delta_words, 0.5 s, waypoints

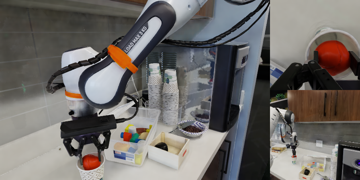R -153 366 462, 1 100 0, -95 1 -30, 49. Camera 488, -1 29 96, 100 3 0

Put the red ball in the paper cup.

R down 1 tipleft 1 close 40
